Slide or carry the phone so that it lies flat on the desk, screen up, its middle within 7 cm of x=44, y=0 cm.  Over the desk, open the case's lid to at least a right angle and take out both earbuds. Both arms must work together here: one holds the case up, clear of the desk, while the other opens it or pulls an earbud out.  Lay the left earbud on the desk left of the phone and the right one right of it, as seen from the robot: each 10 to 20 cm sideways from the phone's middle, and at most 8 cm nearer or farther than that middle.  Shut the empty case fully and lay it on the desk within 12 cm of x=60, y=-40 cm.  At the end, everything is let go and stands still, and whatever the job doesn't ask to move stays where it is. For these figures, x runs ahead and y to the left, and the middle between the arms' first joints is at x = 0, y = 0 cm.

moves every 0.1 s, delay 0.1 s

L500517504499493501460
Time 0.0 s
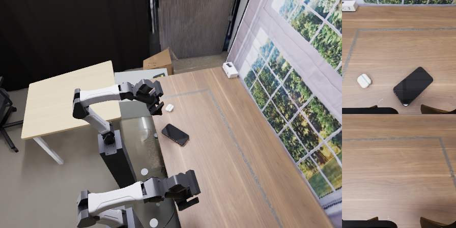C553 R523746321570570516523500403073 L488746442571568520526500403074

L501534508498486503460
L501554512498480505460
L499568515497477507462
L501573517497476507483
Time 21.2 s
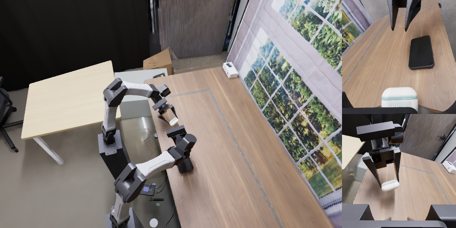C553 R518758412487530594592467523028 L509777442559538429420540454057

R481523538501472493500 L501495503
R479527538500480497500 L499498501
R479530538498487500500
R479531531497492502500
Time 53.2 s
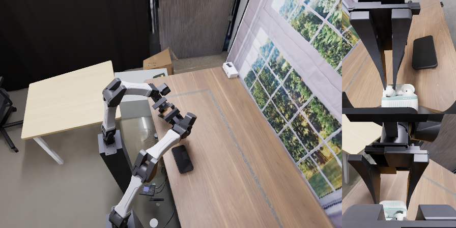C553 R514767440470544584577459549011 L510775443561537430422543454057

R501498490
R501498488
R501500487
R497513481497499505496 L503497499499501497490
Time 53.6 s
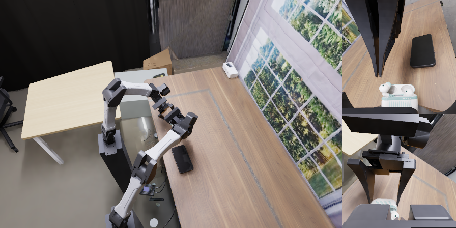C553 R517758438474540588574450545005 L508777444560540431420539454057

R491540475490500512495 L507492500500502494490
R487568472482507520500 L508491501500502493490
R500500500500500500500 L507490500500502493490
R500500500500500500500 L507490500500502493490
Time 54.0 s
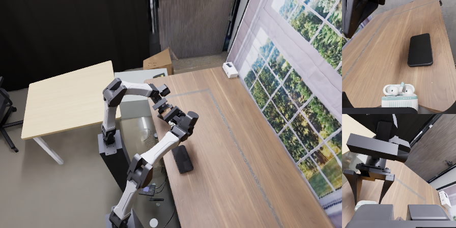C553 R519746434478534592571441539000 L508778443559541431420537453057

R501499503 L507490501500501494490
R496530498493500507500 L506492501501501495490
R496558498487500513500 L504494501501500497490
R497572500484500516500 L503496501
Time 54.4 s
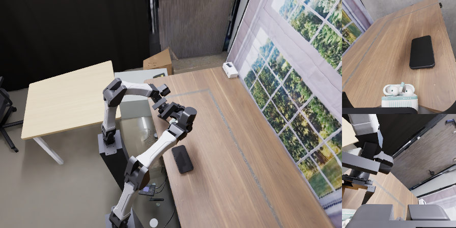C553 R521727435482523596562427529000 L509777443560538430421540454057

R497574500483500516500 L502497501
R496574500483500516500 L500497501
R497573500484500516500 L500498501
R497570500484500515500 L500498501
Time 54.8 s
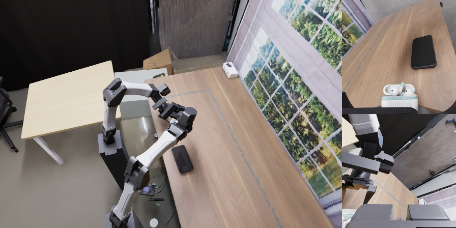C553 R521729435482524595562428530000 L509776443561538430421542454057

R497559499487500513500 L500498500
R496537498491500509500 L500498500
R496512498496500504500
R497492500
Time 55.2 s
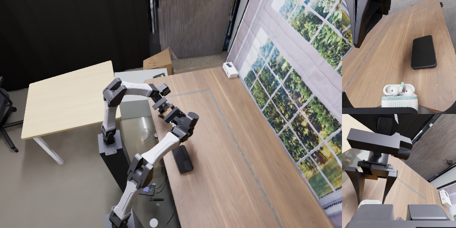C553 R520748434478535591571442539000 L510776443561538430421541454057

R499486501502499498500
R500486501503500498500
R501486501503500498500
R501488501503500498500
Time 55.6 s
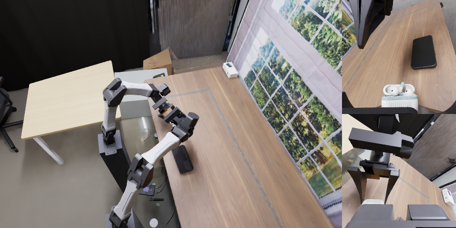C553 R520749434478535591572443540000 L509776443561538430421541454057

R501488501503500497500
R497500497501499499533
R494512493499498501533
R490524491496498504524
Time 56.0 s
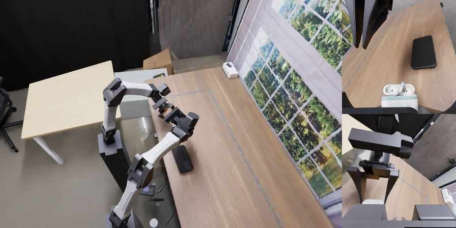C553 R520749434478535591572443539020 L509776443561538430421541454057

R486533491494497506500
R486531496494497506500
R486527499494496506500
R488523502494497505500
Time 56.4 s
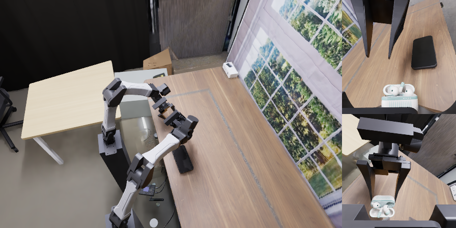C553 R518756432476538589574448542033 L510776443561538430421541454057

R487525504493496506500
R489524504494497505500
R491523504495497504500
R492524501495498504500
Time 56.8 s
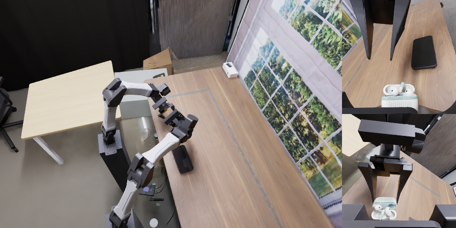C553 R516756432474539588575450544033 L510776443561538430421541454057

R494523500496498504500
R494523501496498504500
R494523501496498504500
R494522501496498504500
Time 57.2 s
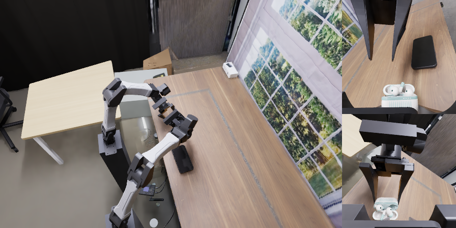C553 R516757433473540588575451545033 L510776443561538430421541454057

R495517500497498503500
R496508499
R498501499
hold
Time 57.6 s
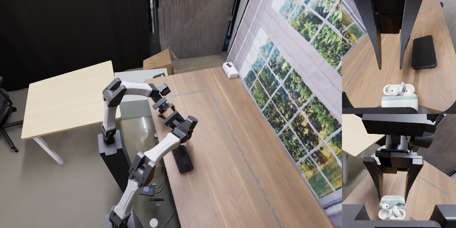C553 R514762433470542586576455548033 L509776444561538430421541454057

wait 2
R500502499499501500500
R500508498498501501500
R500510498497501502500
R501507499
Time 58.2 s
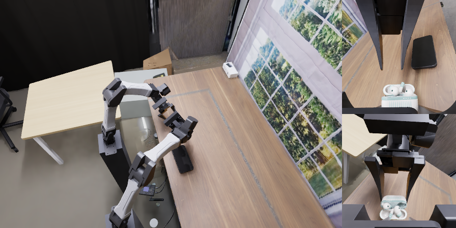C553 R514763432470542586576456548033 L509776444561538430421541454057

R502506499
R502504500
R502504500
R502504501
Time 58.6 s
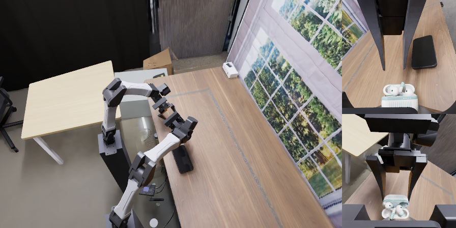C553 R514764432469542585576457549033 L509776444561538430421541454057

R503504501
R502504501
R502502501
R502499500
R502497501
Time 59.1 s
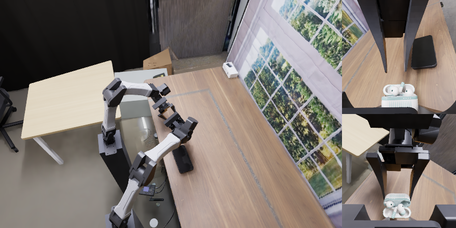C553 R514766432469543585576458549033 L509776443561538430421541454057

R502496501
R502496501
R502496501
R502497501
R502497500
R501498500
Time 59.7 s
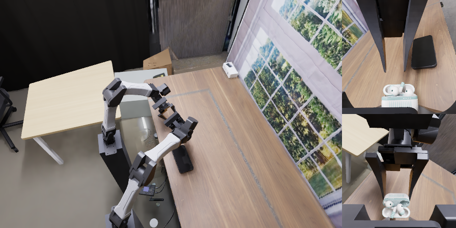C553 R514765432470543585576458549033 L509776443561538430421541454057

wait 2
R500503499504501501495
R499508498507502503495
R497512497510503504493
R497504496512503504493
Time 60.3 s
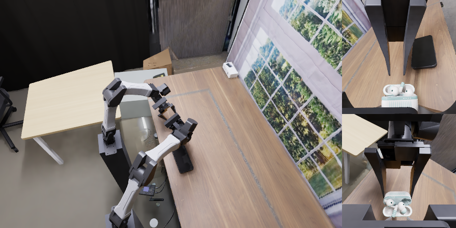C553 R514771432470542586579460547026 L509776443561538430421541454057

R499485500515502501493
R501469504520502499496
R502463504522503498500
R501466503522503499500
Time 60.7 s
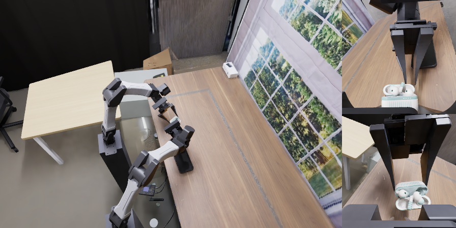C553 R512779431472536589583463541013 L509776443561538430421541454057

R502471503522503501505
R502473503523504503500
R502474502519502501500
R502477500514501500500
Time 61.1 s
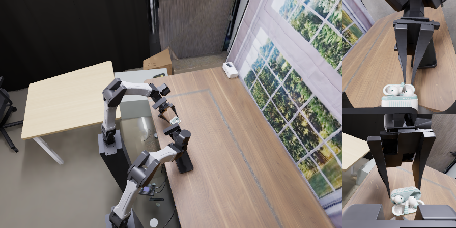C553 R511777433476520595587461530012 L509776444561538430421541454057

R502481499509499498500
R502484499508499496500
R501489498506499496500 L498501499
R500492497504499497500 L498501499
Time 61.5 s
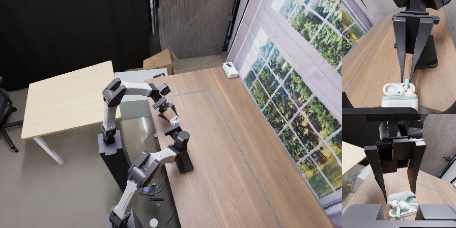C553 R512773433477513596588460526013 L510775444561538431422542454057

R500496497503499498500 L498501499
R499498496
R499499497
R499500497
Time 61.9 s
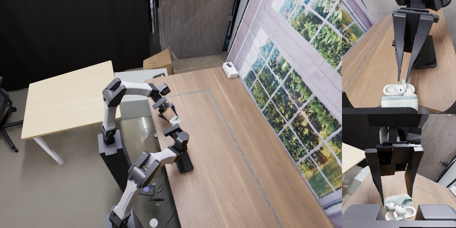C553 R512772433477510597586456525013 L509776444561538430421541454057

hold
hold
hold
hold
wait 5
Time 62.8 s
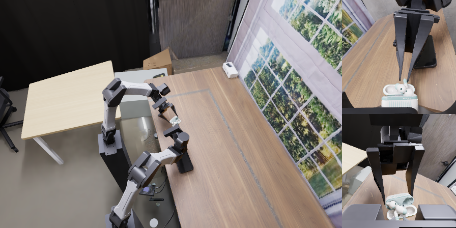C553 R512772433477511597587457526013 L509776444561538430421541454057

hold
hold
hold
hold
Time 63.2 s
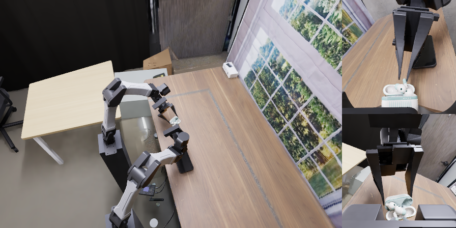C553 R512772433477511597587457526013 L509776444561538430421541454057

R500501501
R500502501
R499502502
R499503503
R499504503
R499505504
R499505505
R499506505
R499506505
R500506505
R500506504
R501505504
R500506504
R501505504
R501505504
R500505504
R500505504
R500504503
R500501503
R500497502
R500495502
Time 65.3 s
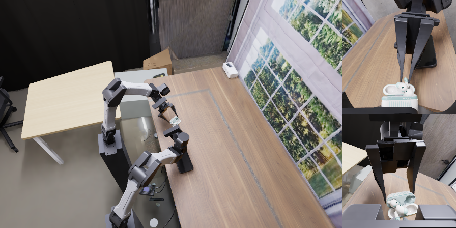C553 R512774433477511597587458526013 L509776444561538430421541454057

R500497501
R500498500
R500498500
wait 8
R500498500500500500495
R500498500500500500495
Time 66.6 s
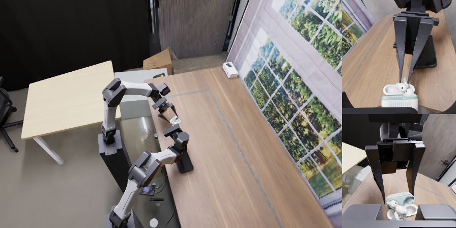C553 R512773433477511597587457525012 L509776444561538430422541454057

R500499500500500500495
R500500500500500500495
R499502499499500501495
R499502499
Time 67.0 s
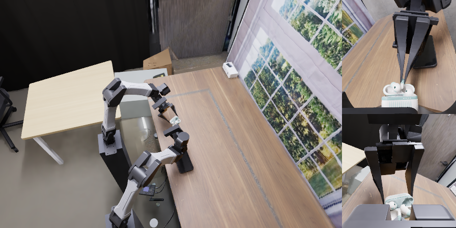C553 R512773434477510597587457525003 L509776444561538430422542454057

R499502499
R499502499
R500499498499500500505
R500497498
R500492497500500500500
R500487496501500499500
R502485491
R503484486
R503485479497503501500
R502488474493506503500
R502497472487511506500
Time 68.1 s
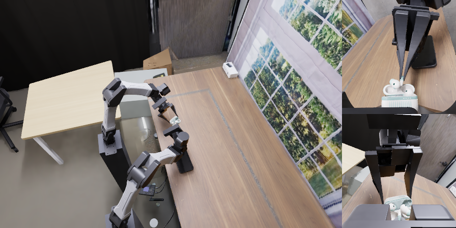C553 R512770432478511597587457525003 L509776444561538430421541454057

R503505473483515508500
R502517475480517510500
R501527475477518511500
R498536477476519512500
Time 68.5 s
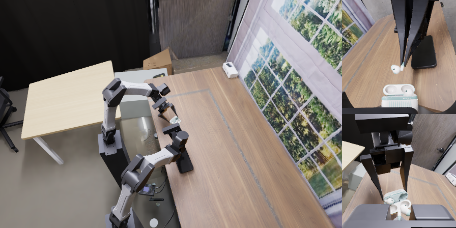C553 R513768426489521597592465518003 L509776444561538430421541454057

R493540480475519513500
R491541482475519513500
R492539483476519513500
R497535486479518511500
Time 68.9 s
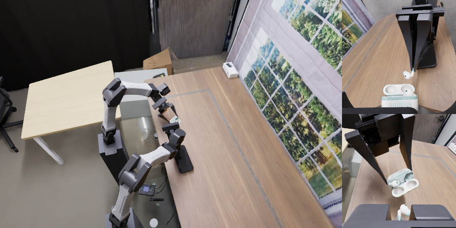C553 R511779423501542591597478509003 L509776444561538430421541454057

R501529490483516508500
R503528492485514507500
R502531493488510506500
R501533493491506505500
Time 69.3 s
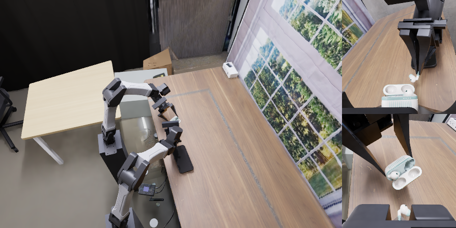C553 R511784422510554583599484498003 L509776444561538430421541454057

R500530493493504504500
R499525495495502503500
R499519496496502502500
R499519498497501502500
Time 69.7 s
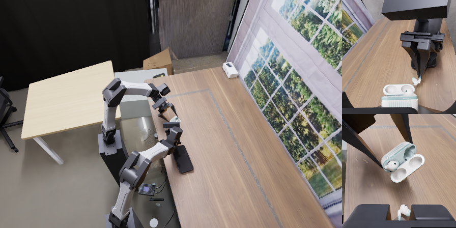C553 R511789421512558580599486495003 L509776444561538430421541454057

R499520499498501502500
R499520499
R499517499
R498513499
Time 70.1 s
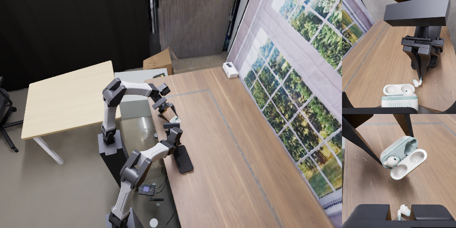C553 R511792421512559580599487495003 L509776444561538430421541454057

R498511498
R498512498
R498512497
R498512497
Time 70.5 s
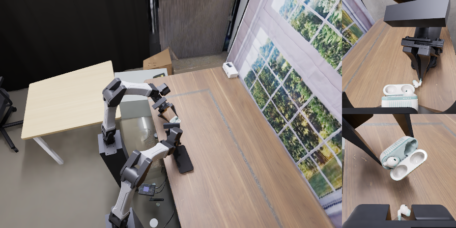C553 R511792422512559580599487495003 L509776444561538430421541454057

R498512497
R498511496
R498509497
R499504498
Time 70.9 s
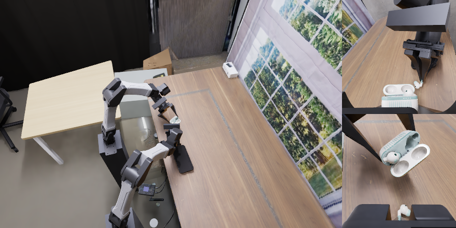C553 R511794421512560579599488495003 L509776444561538430421541454057

hold
R500498500
R500498500
R500498500
R500498500
R500498500
R500498500
R500498500
R500498501
R501497501
R500497501500500499514
R500498501500500499514
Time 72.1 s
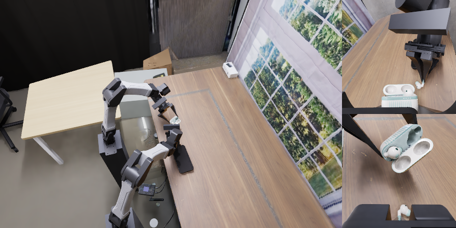C553 R510795421511561579599488495005 L509776444561538430421541454057

R501498501500500499511
R501498500
R501498500
R501498500
